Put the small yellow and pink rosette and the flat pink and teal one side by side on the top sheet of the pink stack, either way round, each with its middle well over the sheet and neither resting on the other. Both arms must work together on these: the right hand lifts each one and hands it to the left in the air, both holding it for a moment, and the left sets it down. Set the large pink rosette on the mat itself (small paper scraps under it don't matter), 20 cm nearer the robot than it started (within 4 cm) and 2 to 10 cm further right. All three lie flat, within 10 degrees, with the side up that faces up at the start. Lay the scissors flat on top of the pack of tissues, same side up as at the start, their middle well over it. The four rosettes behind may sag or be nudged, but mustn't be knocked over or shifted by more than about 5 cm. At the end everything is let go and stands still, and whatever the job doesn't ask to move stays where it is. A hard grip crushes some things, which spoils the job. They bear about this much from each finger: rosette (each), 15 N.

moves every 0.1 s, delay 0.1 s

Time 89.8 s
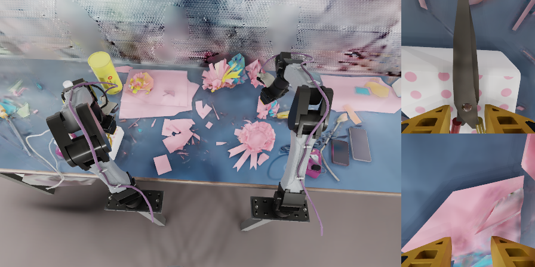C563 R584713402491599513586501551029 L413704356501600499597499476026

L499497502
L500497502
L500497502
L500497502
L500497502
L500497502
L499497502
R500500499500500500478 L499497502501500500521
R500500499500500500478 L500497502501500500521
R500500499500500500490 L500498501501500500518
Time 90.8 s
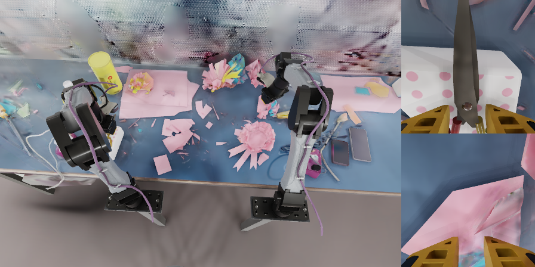C563 R584713402491599513586502551005 L413704357501600500597499476044

hold
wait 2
R501496495498500500500 L503495498499500499500
R501492490496501500500 L505491496499500498500
R498479486494504500500 L512483504505502497500
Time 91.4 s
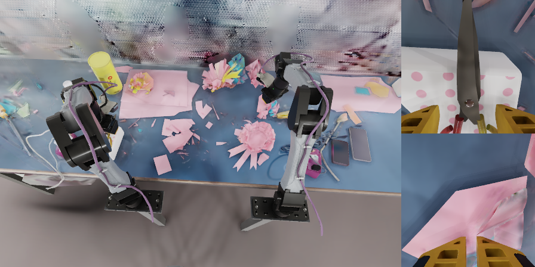C563 R584713401491599512586502551004 L413702357500600500597500476045

R495466483493507499500 L520477512512505496500
R483448479494514498500 L543475523523511493500
R470431482498520498500 L564477532532517489500
R452421484503525498500 L586484533538523485500
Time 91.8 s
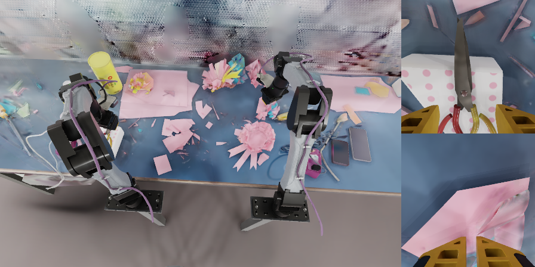C563 R581709396493600504590505543004 L420694361502598518595504469045

R442413485508529498500 L596488532540526482500
R433420486511532499500 L598486533541526479500
R428433486513533500500 L600481534542526477500
R427458486512533502500 L600473534543527474500
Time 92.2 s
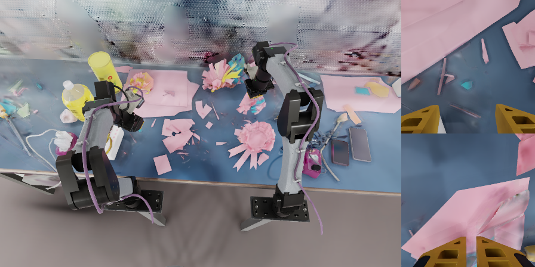C563 R557693393497599511598500522004 L450692364526584547583505445045

R426476485511533504500 L602466532544528472500
R434491485510530504500 L601461526543528469540
R442503484508527503500 L601458519542529467540
R460504488505519502500 L591470510532527469529
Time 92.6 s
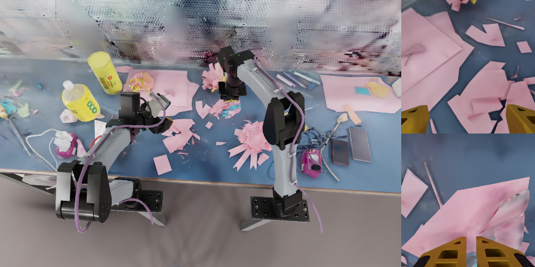C563 R533695385501599513600499500004 L480688368559555559566508426083

R473502492504513502500 L583485503523525472510
R488499500503508501500 L561509494507519481505
R497499504503506501500 L540523488496513489500
R500497507503505500500 L521513490497507493500
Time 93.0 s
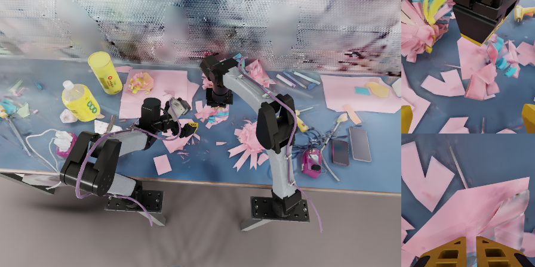C563 R526696381501599513600500492004 L500692368578539549553503415092

R501496507503504500500 L512507492499505494500
R501495507503503500500 L509502493501504495500
R501495507503502501500 L508502493501504496500
R500495507503502501500 L507504492500505497500
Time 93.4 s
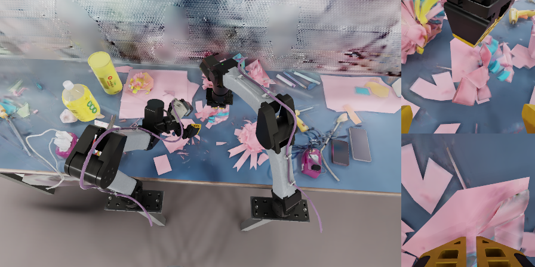C563 R526696381502599514600499491004 L501692368579538549552501415092

R499495506503501501500 L507506492499505497500
R498495505 L506505493499504497500
R498496504 L505501496500503498500
R498496503 L503496499502502498500
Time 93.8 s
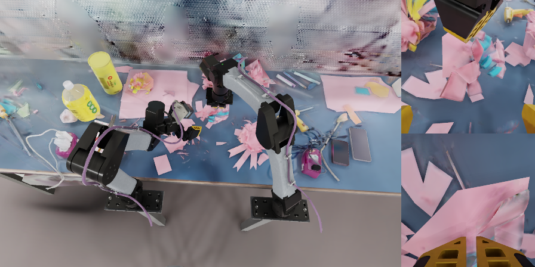C563 R526696382502599515599499490004 L502695365581538545549498413092

R498496502 L501496501
R499496502 L500498501
R499497501
L499502500
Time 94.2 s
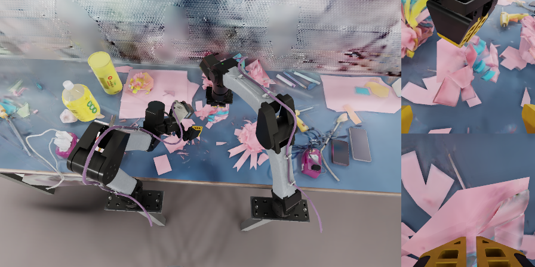C563 R526695382502599516599500490004 L503693366582535545548500412092

L499502500
L499502500
L499502500
L499502500
L499502500
L499502500
L499502500
L502498505502499499500
L505494509505498498500
L512495514507498497500
L518495518509499496500
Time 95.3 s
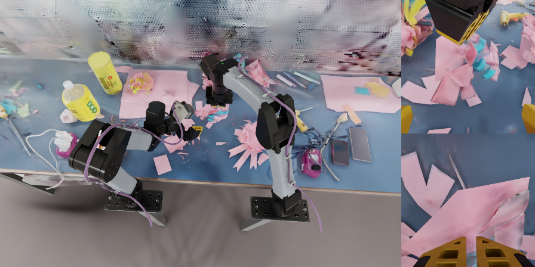C563 R526695383502599516599500490004 L505696366583535544547499412092

L523500522508498497500
L525501525507498497500
L524495527507498497500
L521493525506498498500
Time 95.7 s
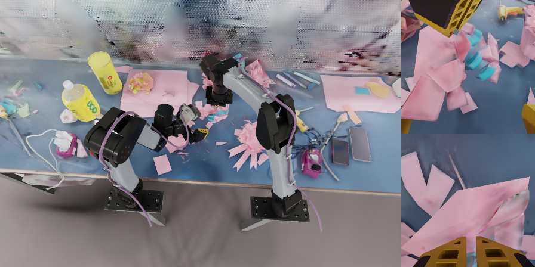C563 R526695383502599516599500490004 L512703368584535541545497411092

L516491521506498498500
L513491516505498499500
L508490514505498499500
L505489513505497499500
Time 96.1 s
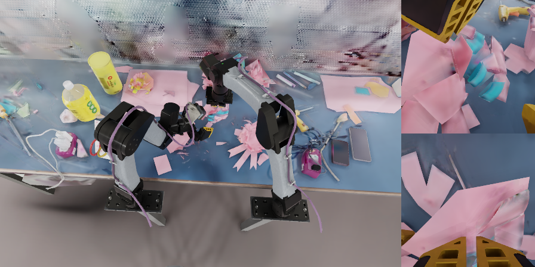C563 R526695383502599516599500490004 L515703369584535541545497411092

L504488513505497499500
L504489513505497499500
L504489513505498498500
L504488512505498498500
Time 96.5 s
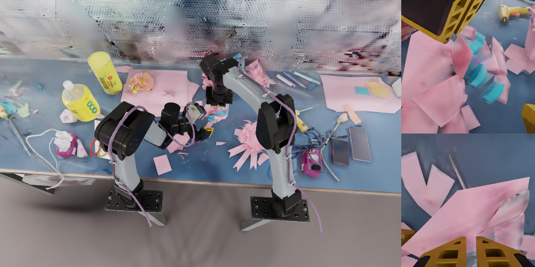C563 R526695383502599516599500490004 L515703370584535542546498411092

L504489510505498499500
L502492507504498499500
L501496503
L500498502
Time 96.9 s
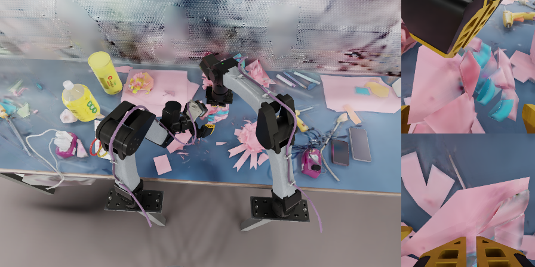C563 R526695383502599516599500490004 L516701372583532544547500412092

hold
hold
hold
hold
L500500499499501500490
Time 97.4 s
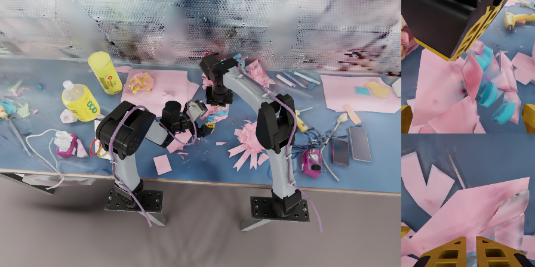C563 R526695383502599516599500490004 L516700373583532545547501412092

L500500499499501500490
L500500499499500500494
hold
hold
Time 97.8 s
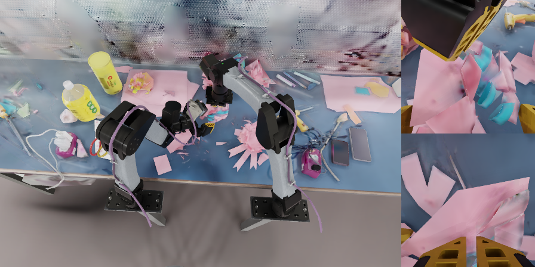C563 R526695383501599517599500490004 L516700373583532545547501412086

hold
L500501499499501500507
L500500500
hold
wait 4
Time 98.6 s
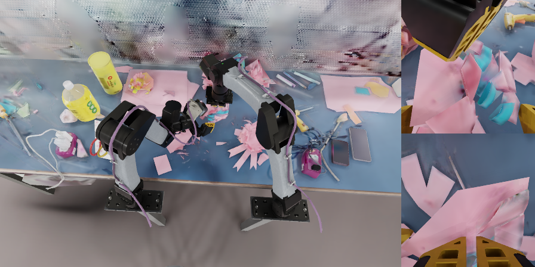C563 R526695383502599517599500490004 L516700373583532545547500412086

R500500499499500500516
R500500500499500500516 L500501498
R499500500500500501509
hold
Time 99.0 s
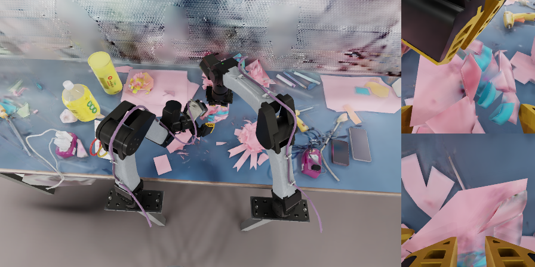C563 R526695383502599517599500489019 L516701373584533544547500411086

hold
hold
R504496494497500498500
R508491489494500496500
R507477493496500497500
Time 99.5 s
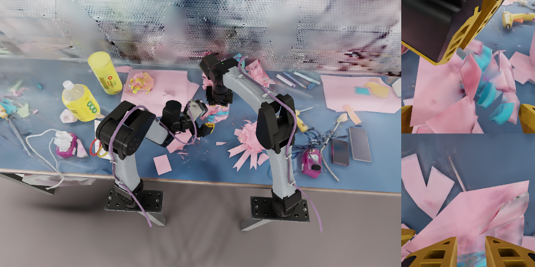C563 R526694383502599516599500490019 L516701372584533543546500411086

R506469498498499498500
R514468503503498500500
R524472506507497501500
R552480495509498500500 L490498509502492500500
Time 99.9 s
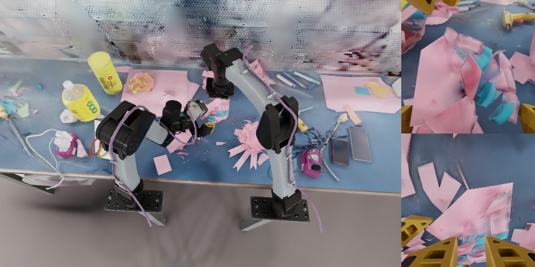C563 R527683384500598521600502491019 L516701372584533543546500411086

R572480487512498500500 L480497518503484500500
R581482478512499499531 L456499530502471501500
R578484478512498499531 L433502540500459502500
R558494482508499498516 L414506548498449502500
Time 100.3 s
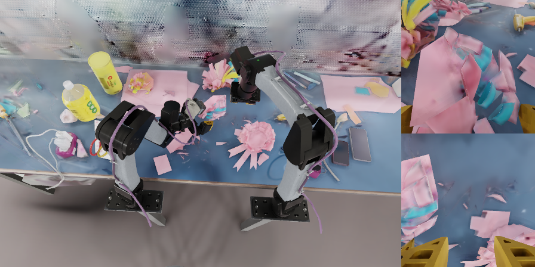C563 R553677373501596527599502488049 L509702378575533557560500420086

R541503485503499497500 L407504552499443502500
R519507495 L412503557500443502500
R507508501 L418507559499444502500
R502506504 L436509560500453500500
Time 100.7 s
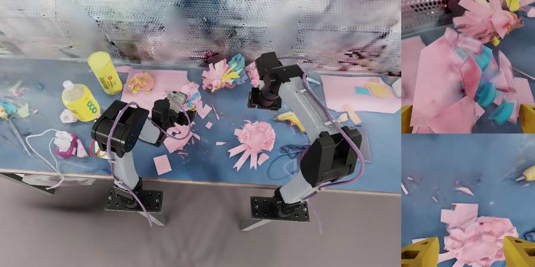C563 R563676368503596528599501488050 L485703398533535588593501464086

R502505504 L450514556500460499500
R502505504 L466520537499473499500
R502505504 L477523523498483499500
R502504503 L484523509497490500500
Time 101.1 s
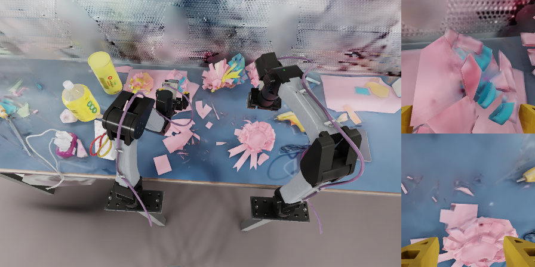C563 R563677368503596529599500489050 L479707410515534593599500484086

R501502502 L487519505498493501500
R501501501 L489510504499494501500
L490503505501494501500
L490500505502494501500
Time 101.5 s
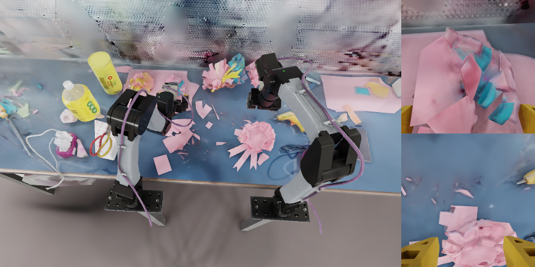C563 R563677369503596530599501489050 L478711410514538592599500485086

L490500505501494501500
L490500505501494501500
L490501505501494501500
L491502504501495500500
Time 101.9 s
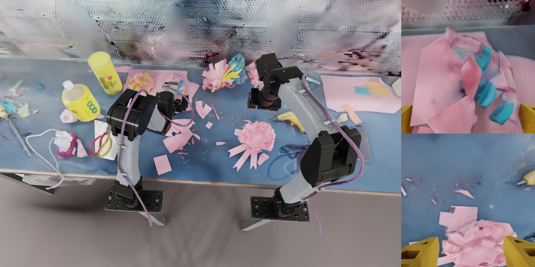C563 R563677369503596530599501489050 L478711411512537592599500487086

L493503502500496500500
L495501501
L498499501
hold
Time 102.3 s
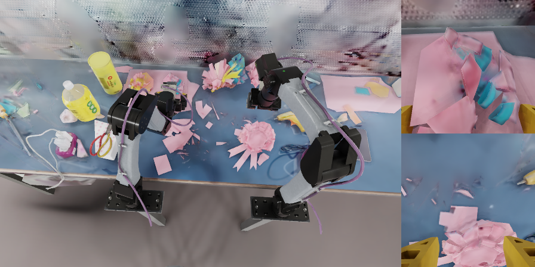C563 R563677369503596530599501489050 L476712412509537593600501490086

hold
hold
hold
L501499500500500500514
L501499500500500500507
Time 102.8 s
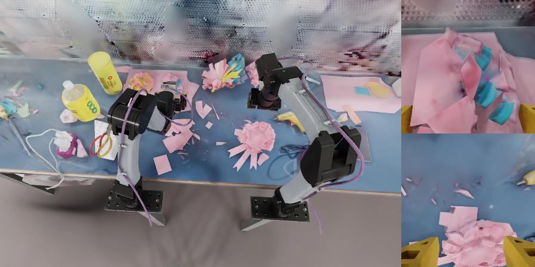C563 R563677369503596530599501489050 L476712412509537593600500491088

L501500500500500500505
hold
hold
hold
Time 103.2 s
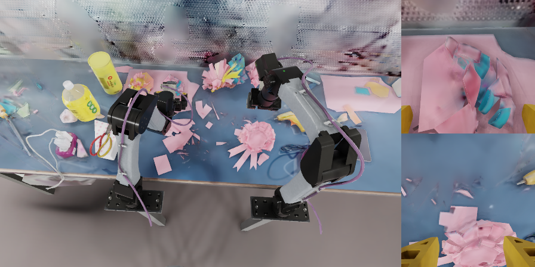C563 R563677369503595530599500489050 L476711412509537593600500491092

L500503495497500501500
L499505491494500502500
L496505477486500504500
L494503463479500505500
L490490439473499506500
L487483421468498506500
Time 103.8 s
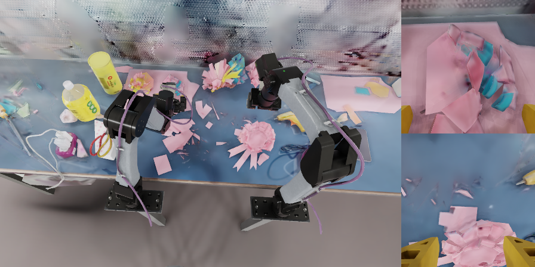C563 R563677369503595530599500489050 L474710406506548588600502492092

L490474416471499505500
L494472418474500504500
L499473442485501501500
L502473465495501499500
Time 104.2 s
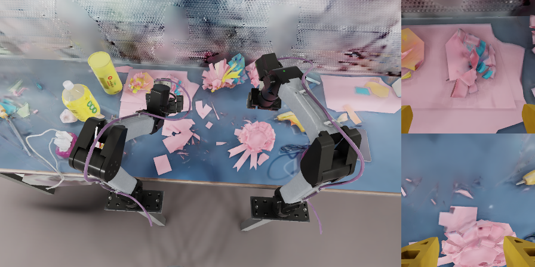C563 R563677369503595530599500489050 L473689389506557582600501492092

L501490481496501500500
L501498488496501501500
L501501490497501501500
L502498492
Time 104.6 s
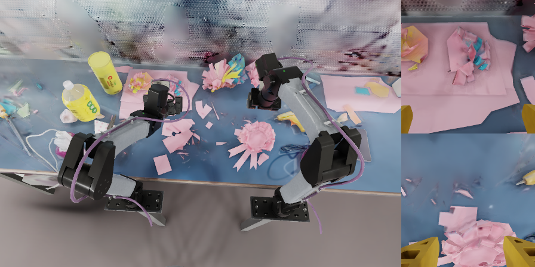C563 R563677369503595530599500489050 L472687386507558581600500492092

L502497493
L502497493
L501497494
L500497496
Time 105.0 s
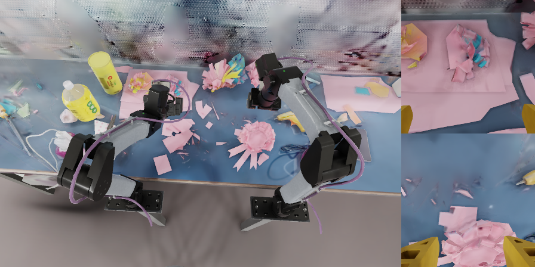C563 R563677369503595530599500489050 L473687385507559581600500491092

L500499497
hold
hold
hold
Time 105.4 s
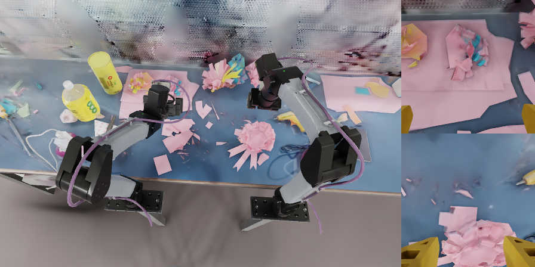C563 R563677369503595530599500489050 L473687384507559580600500491092

hold
hold
hold
hold
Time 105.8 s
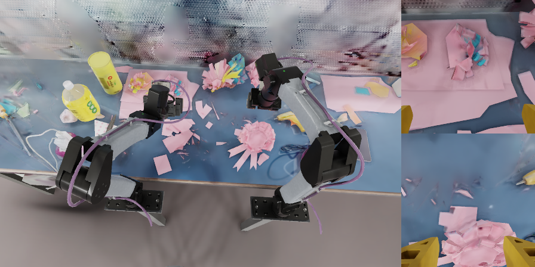C563 R563677369503595530599500489050 L473687384507559580600500491092

hold
hold
hold
hold
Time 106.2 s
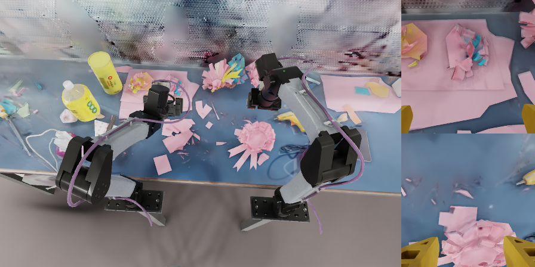C563 R563677369503595530599500489050 L473687384507559580600500491092

hold
hold
hold
hold
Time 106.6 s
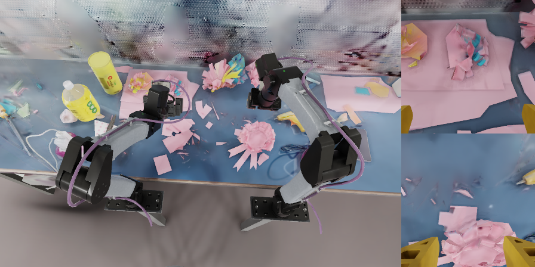C563 R563677369503595530599500489050 L473687384507559580600500491092

done
